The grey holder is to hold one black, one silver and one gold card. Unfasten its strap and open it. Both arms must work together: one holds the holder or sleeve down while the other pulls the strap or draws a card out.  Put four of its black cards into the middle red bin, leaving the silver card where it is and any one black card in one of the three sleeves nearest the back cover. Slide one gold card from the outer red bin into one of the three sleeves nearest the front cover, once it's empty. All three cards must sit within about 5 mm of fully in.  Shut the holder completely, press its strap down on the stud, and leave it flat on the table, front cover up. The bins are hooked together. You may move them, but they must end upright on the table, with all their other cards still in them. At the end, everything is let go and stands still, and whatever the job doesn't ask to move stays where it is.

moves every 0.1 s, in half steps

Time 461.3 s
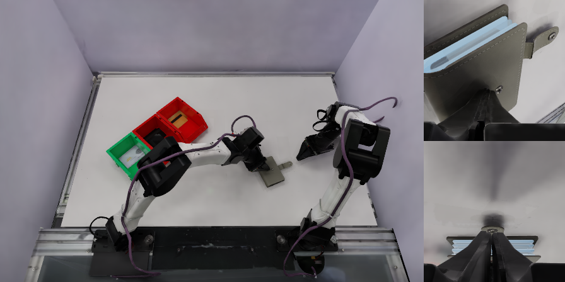C559 R587733364473595486535496407000 L556732355563574525569433526000

R493466496499500510500 L492512498
R493470496500500508500 L492514498
R495476494498500506500 L492514500
R495484494 L492514500
R497490497 L492514500
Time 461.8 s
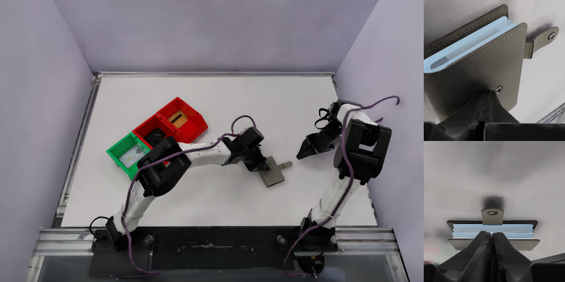C559 R586730363470594485535497407000 L556732355563574525569433526000

R500494500 L492512498
R501496503 L492512498
R501496503 L492514500
R501498503 L492514500
R501498503 L492514500
